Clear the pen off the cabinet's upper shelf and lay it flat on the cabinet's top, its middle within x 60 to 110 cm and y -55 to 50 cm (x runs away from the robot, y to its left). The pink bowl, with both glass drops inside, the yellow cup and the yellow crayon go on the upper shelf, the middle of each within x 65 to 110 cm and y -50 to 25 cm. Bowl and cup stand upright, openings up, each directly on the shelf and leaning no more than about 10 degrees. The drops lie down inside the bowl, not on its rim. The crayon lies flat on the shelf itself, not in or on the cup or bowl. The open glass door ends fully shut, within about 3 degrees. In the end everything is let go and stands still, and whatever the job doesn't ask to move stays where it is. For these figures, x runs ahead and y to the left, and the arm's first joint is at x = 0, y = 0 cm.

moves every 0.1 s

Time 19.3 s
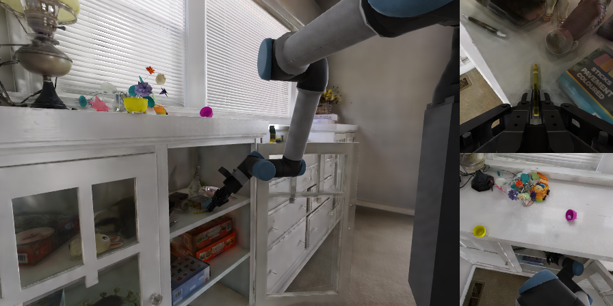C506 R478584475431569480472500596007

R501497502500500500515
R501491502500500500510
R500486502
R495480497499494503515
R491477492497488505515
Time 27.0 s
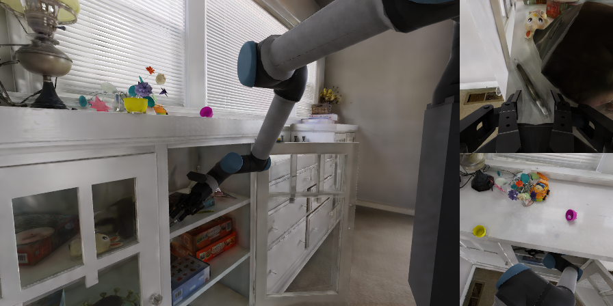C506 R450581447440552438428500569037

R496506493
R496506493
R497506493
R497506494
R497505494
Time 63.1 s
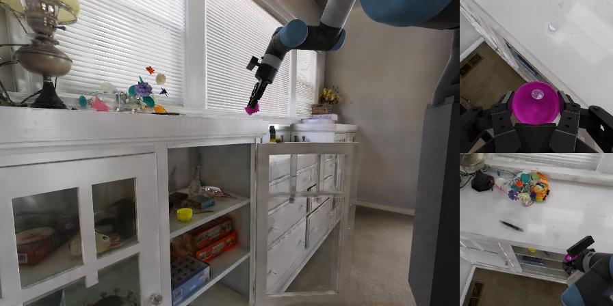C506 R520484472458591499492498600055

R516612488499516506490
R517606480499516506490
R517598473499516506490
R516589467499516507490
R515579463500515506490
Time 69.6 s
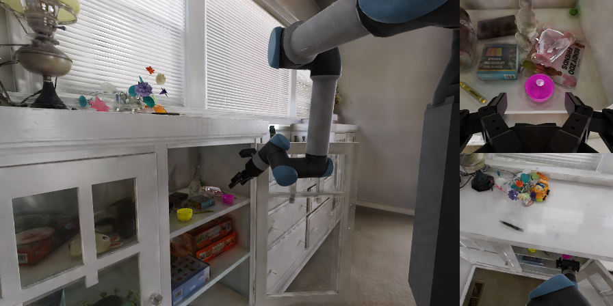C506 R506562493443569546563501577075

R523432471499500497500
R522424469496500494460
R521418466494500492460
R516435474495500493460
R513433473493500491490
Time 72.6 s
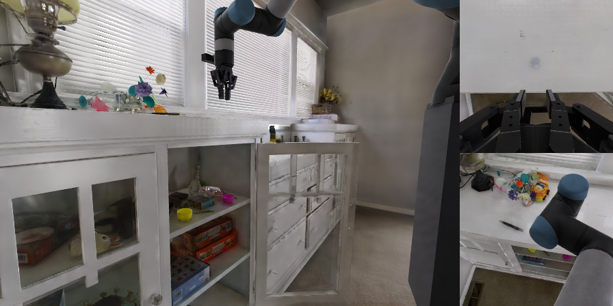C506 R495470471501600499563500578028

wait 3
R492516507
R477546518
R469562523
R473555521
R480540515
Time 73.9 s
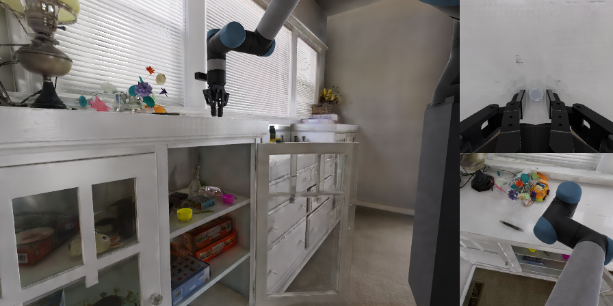C506 R487486477501600499563500578028

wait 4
R501500500
R501501500
R501502500
R501502500
R501503499
R501504499
R501504499
R501504499
R501504499
R501503498
R501503498
R501502499
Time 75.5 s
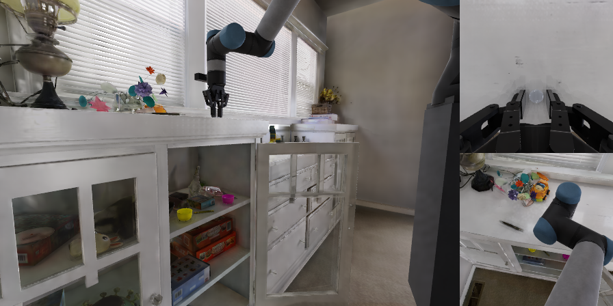C506 R487487477500600500563500578028

hold
hold
hold
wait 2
R500500500500500500472
R500500500500500500472
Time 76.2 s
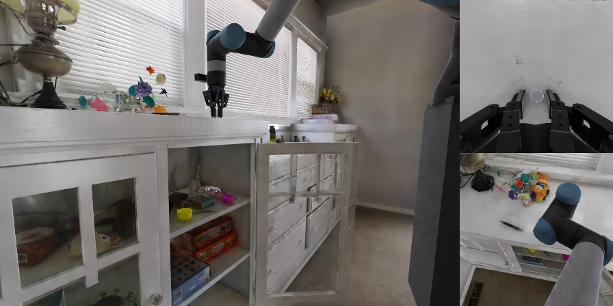C506 R487488476500600500563500578028

R500500500500500500472
hold
R500500500500500500482
R500500500500500500482
R500500500500500500482
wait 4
R503489499501500501490
R505478497502501502490
R518467490507502507490
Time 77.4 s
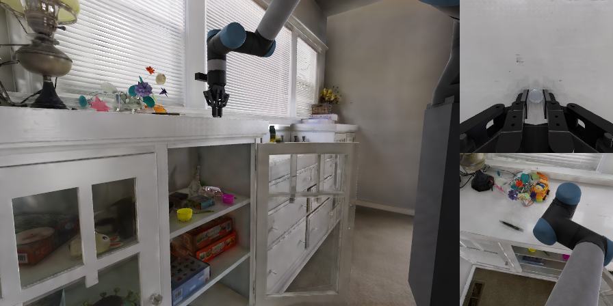C506 R487487476500600500563500578018

R530458483511503512490
R541453477515504516490
R548450472518505519490
R550451471518505520490
R549453472518505519490
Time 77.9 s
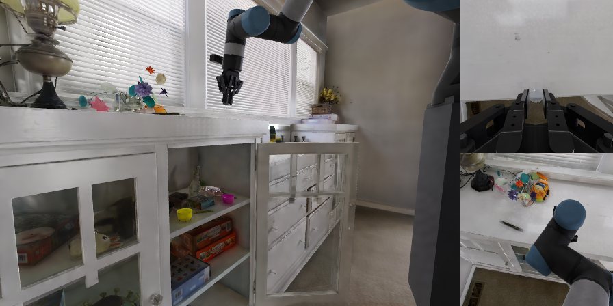C506 R499474469484598514566500575018

R541460476515504516490
R534466480513503513490
R523476486509502509490
R515484492506501506490
R508490496503501503490
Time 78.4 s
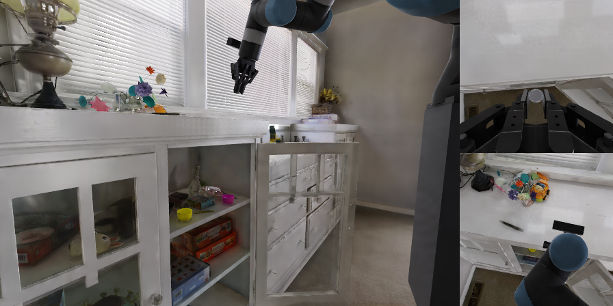C506 R508465464473593526568500573018

R504493498
R502495500
R501496500
R501496500
R500497500
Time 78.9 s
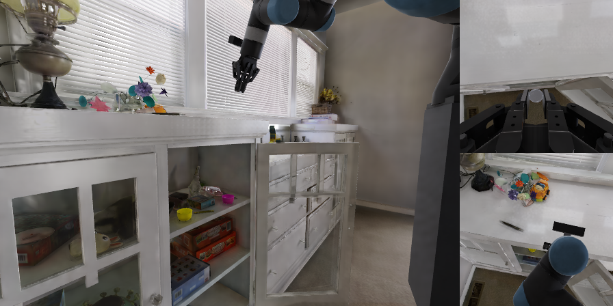C506 R509464463472592527569499573018

R500498500
hold
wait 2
R501508503500499500490
R504525509500496501490
R508551517500493503490
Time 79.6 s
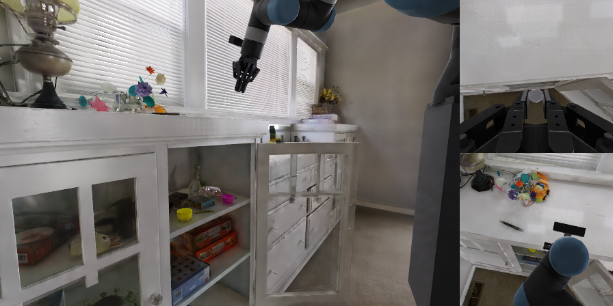C506 R509465464472592527568499573018

R515581524500488505490
R523609527500485507490
R532631524501481509490
R527607517501485507490
R532615508503484509490
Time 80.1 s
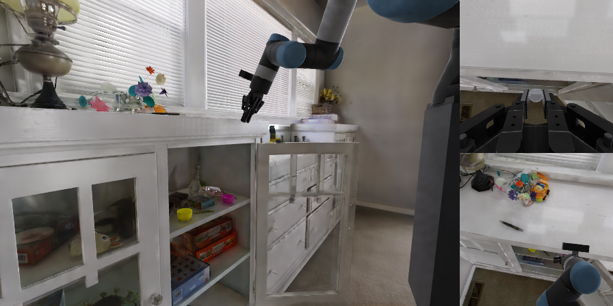C506 R516495472462590523556503582018

R536618498505483510490
R540624487507482511490
R532598486506486509490
R532593478507487509490
R528582473507488509490
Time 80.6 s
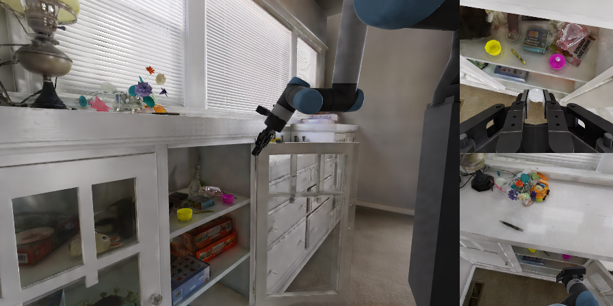C506 R526527470450584521542503591018

R525573471507489509490
R520557474506492507490
R513539480504494505490
R508523487502497503490
R504513492
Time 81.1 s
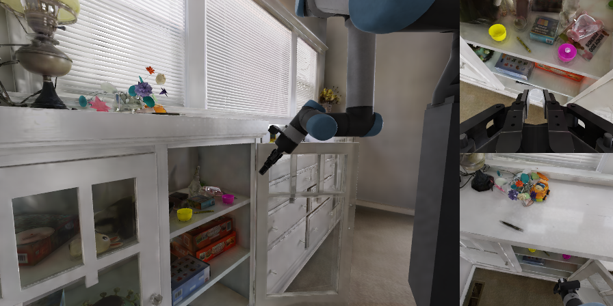C506 R531542464443579521535500594018

R502507495
R501505496
R500504497
R500503498
R500502499
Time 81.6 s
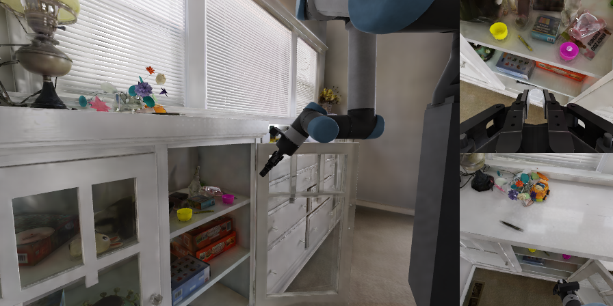C506 R532543463442579521534500594018

hold
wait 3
R498502504
R493510515500503499490
R486522531499506497490
R476536548498511496490
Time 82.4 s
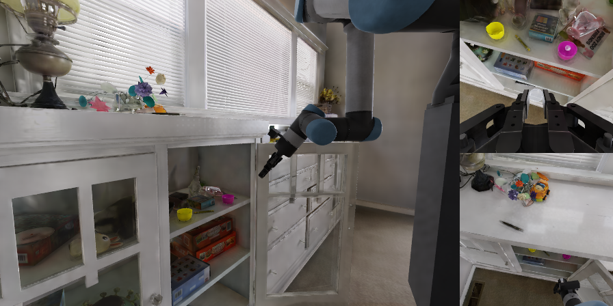C506 R531546466443579522536500593018

R464547563498515495490
R452554574498519496490
R441557578499521497490
R433556577500523498490
R429551571501523500490
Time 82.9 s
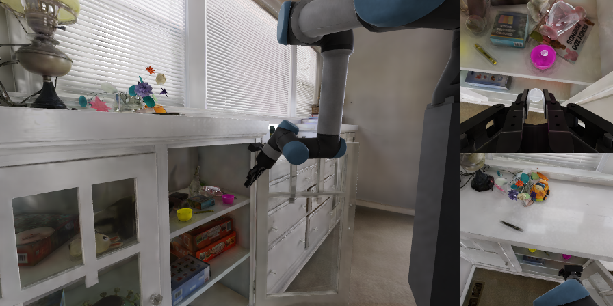C506 R517562487451582531554500584018

R430544561502522502490
R437535548502519503490
R450525534502515503490
R466516521501510502490
R479509511501506501490
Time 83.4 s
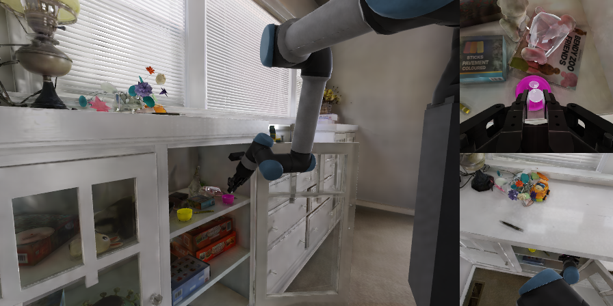C506 R500571502456580541568500573018

R489505505
R494503502
R496501500
R497501500
R498500499
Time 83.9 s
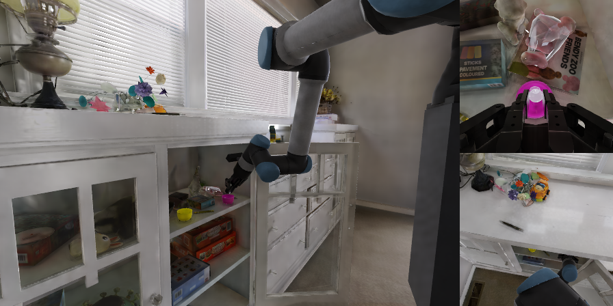C506 R498572503457580542570500572018

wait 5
R500504501
R498511502
R497515502
R497514502
R498510501
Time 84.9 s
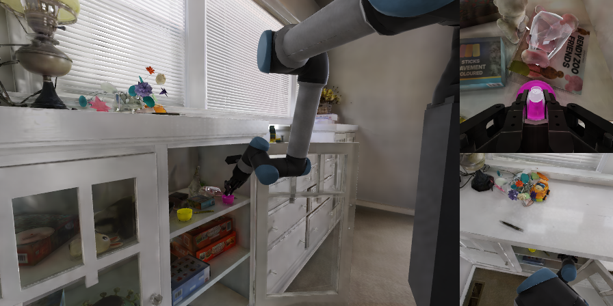C506 R498575503457580542570500572018

R499506501
R499503501
R500502501
hold
hold
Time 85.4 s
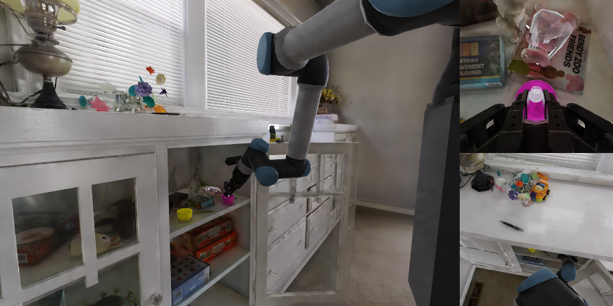C506 R497576503457580542570500572018

hold
R500500500500500500514
R500500500500500500508
R500500500500500500508
R500500500500500500508
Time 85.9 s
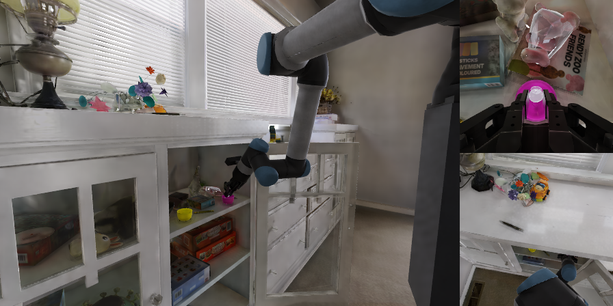C506 R497576503457580542570500572024

R500500500500500500507
hold
hold
hold
hold
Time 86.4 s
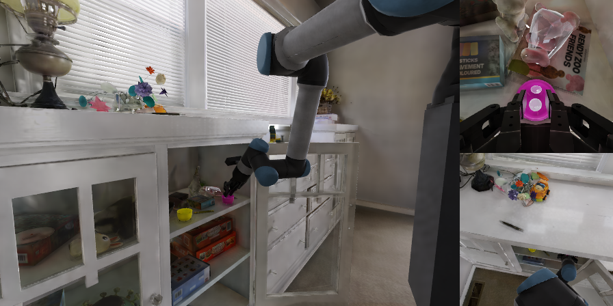C506 R497576503457580542570500572027

R507490493500498500474
R515480487500497500474
R529467477500494500474
R542456471500491500490
R553448467500488500484
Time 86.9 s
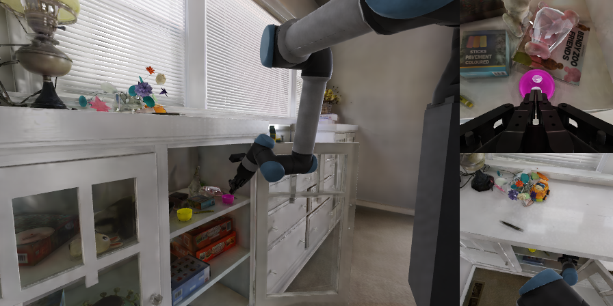C506 R503571498455580539566500575002

R560443465500486500500
R548454473500489500500
R551452475499488497500
R554450477497488494499
R561444481495489490499
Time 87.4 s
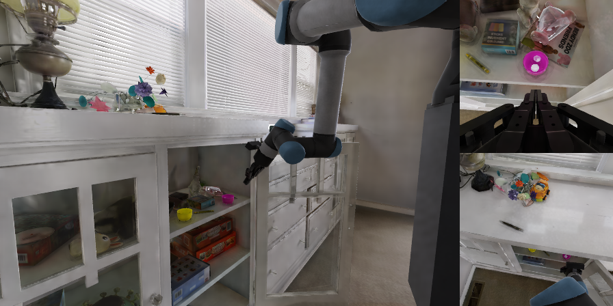C506 R519557489453582532556500583002

R567439484493490487499
R553451489494493489499
R554448495493495487499
R556445500492497485499
R559439509490501483499
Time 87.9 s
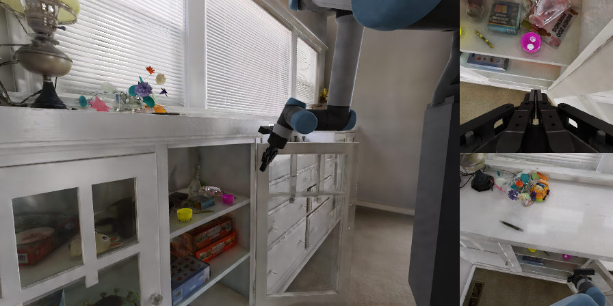C506 R536542486462590522550499587002

R562434516488503480499
R549447515491504484499
R547445523490506484499
R545443530490508484499
R545438541489509484499
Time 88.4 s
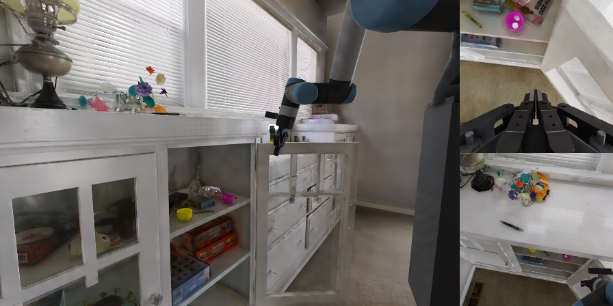C506 R551526491480597512554500584002

R536449535492508487499
R535447540492508487499
R534446546492507488499
R534442554491507488499
R527452545493506491499
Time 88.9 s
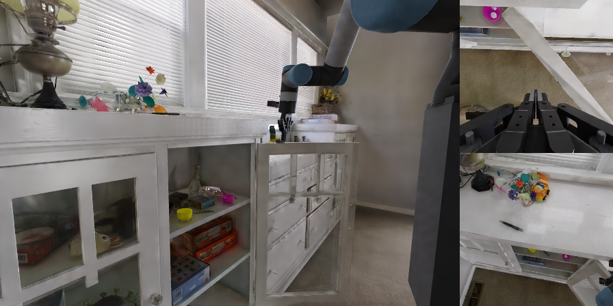C506 R561512502493600505560500580002

R527450550495504493499
R527450554497503495499
R529448560498502497499
R531446564
R532451557
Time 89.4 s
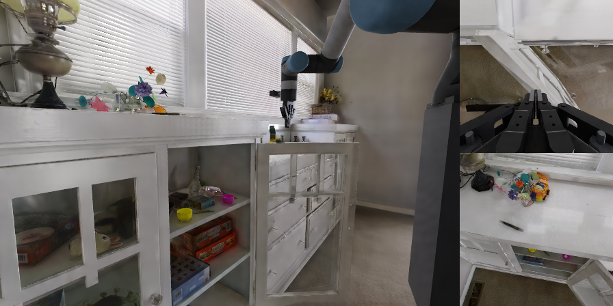C506 R569496521500600500563500578002

R532456548
R525469533
R518480520
R511489511
R507495505
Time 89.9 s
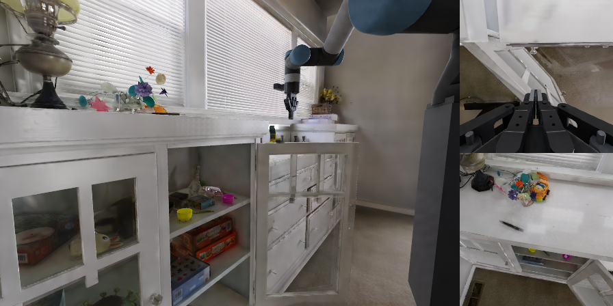C506 R575487530500600500563500578002

R504498503
R503499502
R503500501
hold
hold
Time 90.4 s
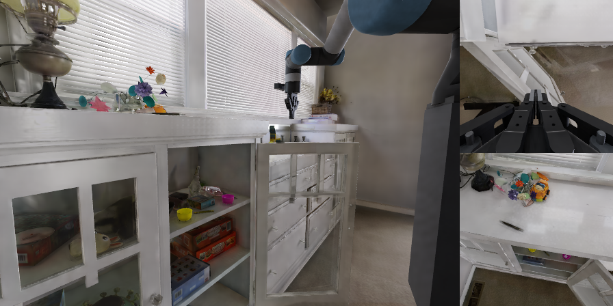C506 R576486531500600500563500578002

hold
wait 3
R499522501
R499569503
R499615501
R499605500
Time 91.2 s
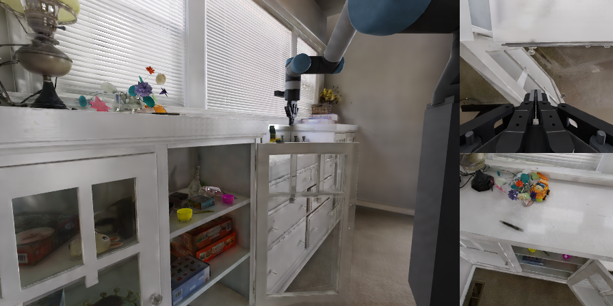C506 R577495532500600500563500578002

R499602496
R499570496
R499545496
R499525497
R499513498
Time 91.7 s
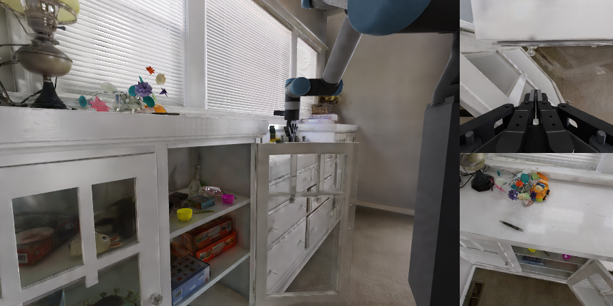C506 R577520531500600500563500578002

R499506498
R499503499
R499502499
hold
hold
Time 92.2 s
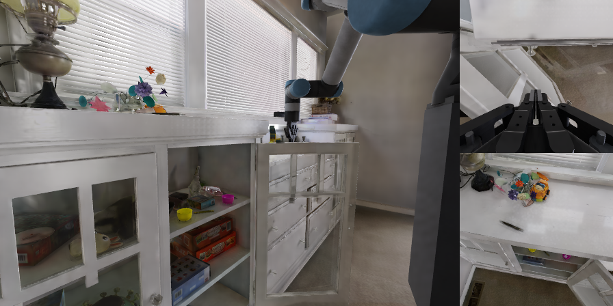C506 R577521531500600500563500578002

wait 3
R499499494
R498499488
R497499483
R497497480
R497496479
R497495478
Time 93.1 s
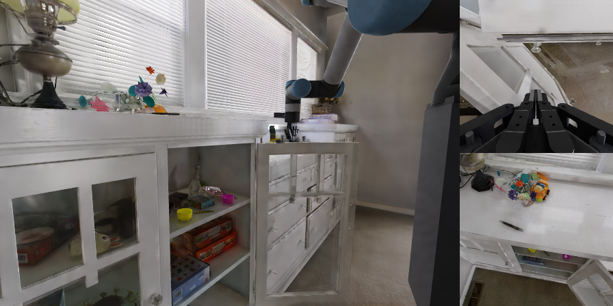C506 R576522525500600499563501578002

R497495478
R497494481
R495495481
R493495481
R491495481
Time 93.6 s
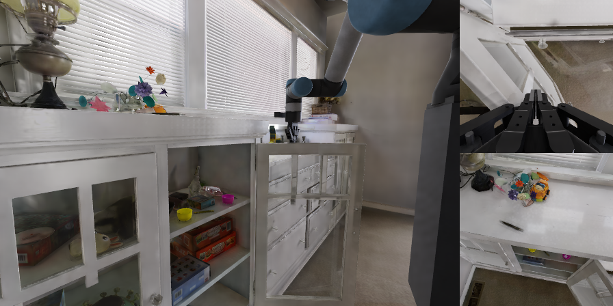C506 R575522519500600499563501578002

R490495480
R490495480
R489495479
R489495479
R490495482
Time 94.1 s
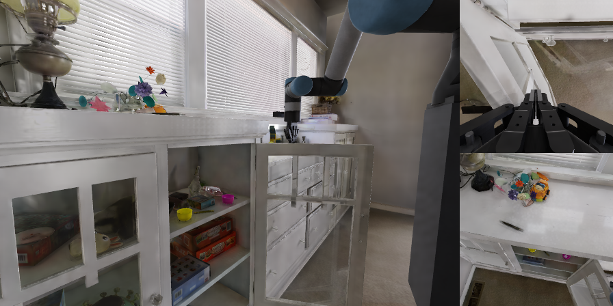C506 R572522512500600499563501578002

R489495483
R487495484
R486495484502500501499
R484495484
R483495484
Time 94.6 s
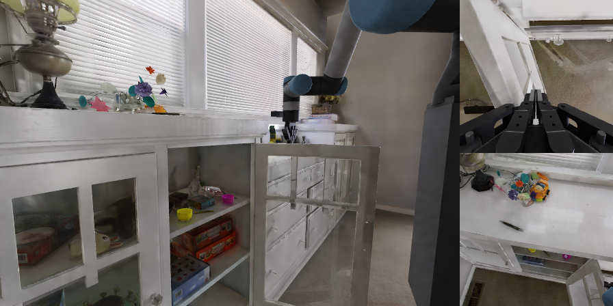C506 R568522506500600500563501578002

R482495483502500502499
R482496483502500502499
R484496486502500502499
R484496486503500504499
R483496487505500505499
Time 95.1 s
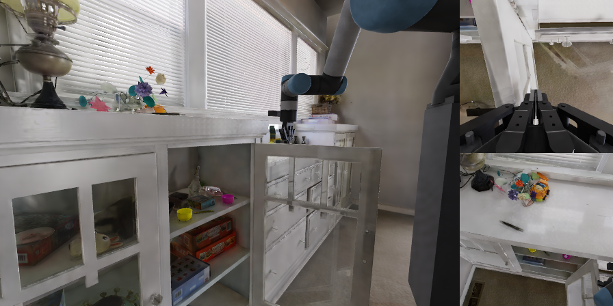C506 R564522501498600501563501578002

R482495486506500506499
R481495486507500507499
R480495485507500508499
R480496485507499508499
R483496488506499507499
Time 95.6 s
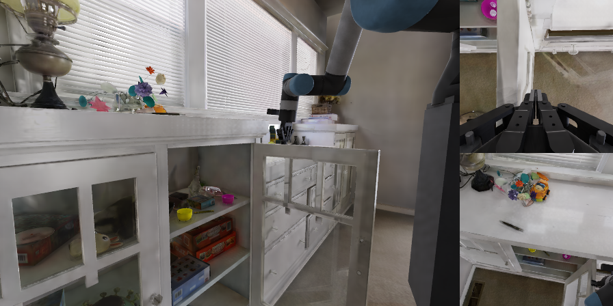C506 R559522496491599507563500577002

R483496488506499507499
R483496487506500508499
R483496486507500508499
R482496485508500509499
R482496484508500509499
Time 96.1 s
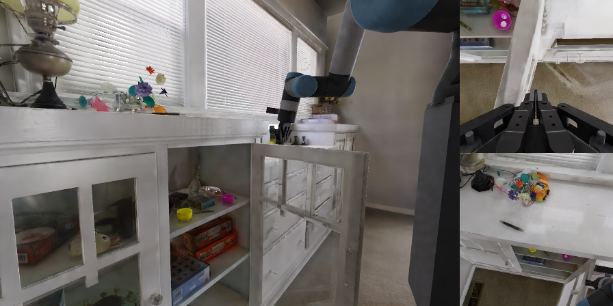C506 R554522492483598513563500578002

R484496487507500508499
R483496488507500508499
R482496489507500508499
R480496490507500509499
R479496489508500509499
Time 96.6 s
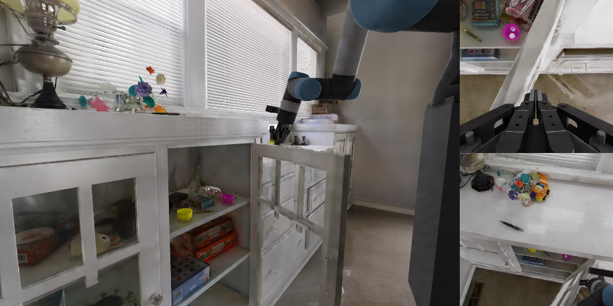C506 R548522488475595520563500578002

R478497489508500510499
R479498490507500509499
R478498491506500508499
R477499492506500508499
R476499493506499508499
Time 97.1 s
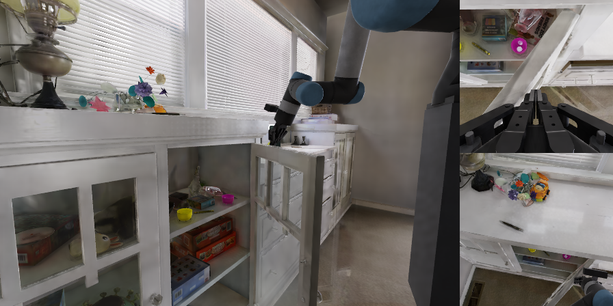C506 R542521485467590527563500577002

R475500493507499509499
R475500493507499509499
R476500494507500509499
R475500496507500509499
R475500498506500509499
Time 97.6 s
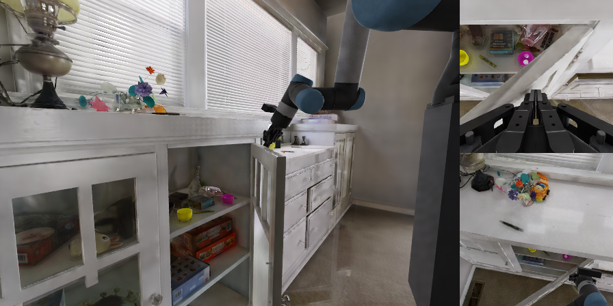C506 R535521484459585533563500577002

R474500499506500508499
R474500500506499508499
R475499500506499508499
R477499501506499508499
R480499501506500507499
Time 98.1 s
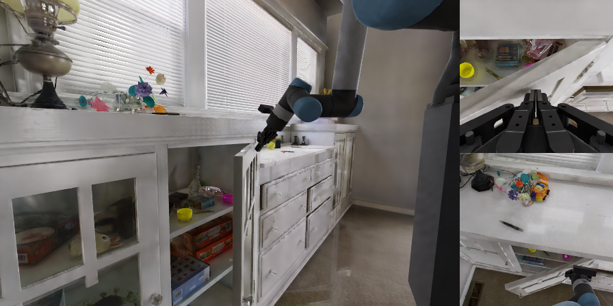C506 R528521483453579538563500578002

R482499503505500506499
R483499504505500505499
R485499505504500505499
R486499506504500505499
R487499505504499504499
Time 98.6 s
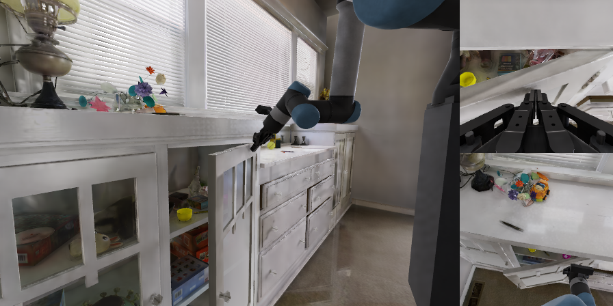C506 R524522484449575542563500577002

R488499505503499504499
R489499505503499504499
R490499505503500503499
R491498504503500503499
R492498504502500503499
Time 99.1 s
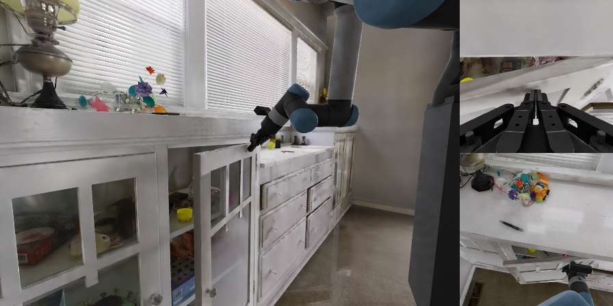C506 R521522485446572544563500578002

R492498504502500503499
R493498504502500502499
R493499504
R494499503502499502499
R494499503
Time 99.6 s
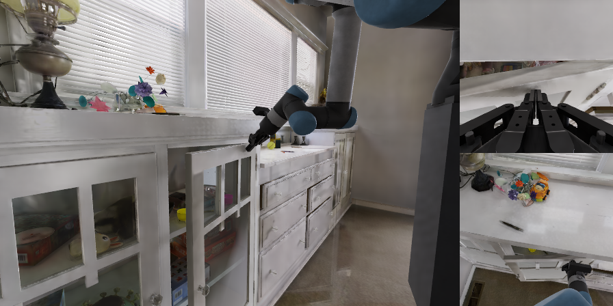C506 R519522486445570545563500577002

R495498503
R495498503502500502499
R495498503
R495498503
R495498503502500502499
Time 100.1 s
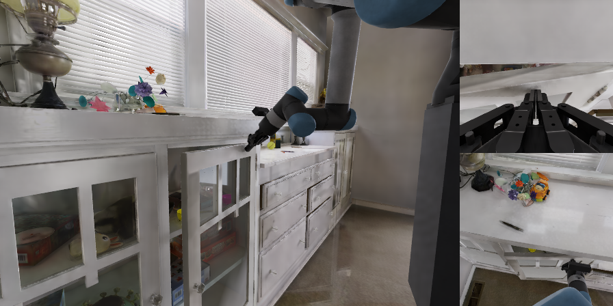C506 R518522486444569546563500577002

R494498503
R494499503
R495499503
R496499502
R497498502
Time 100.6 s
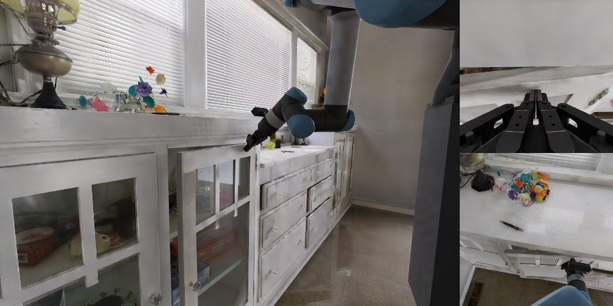C506 R517522487443568546563500577002

R498498502
R499498501
R499499501
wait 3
R500500501
R499500501
R499500502
R498500502
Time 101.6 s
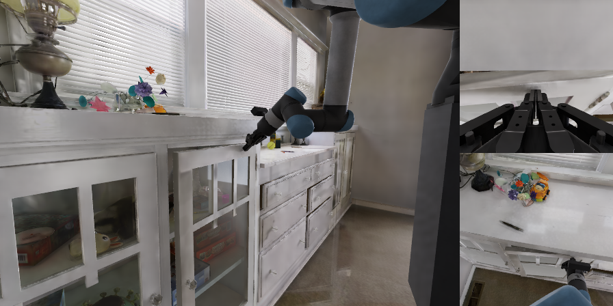C506 R516521487443567547563500578002

R498500502
R498501502
R498501502
R498501502
R498501502
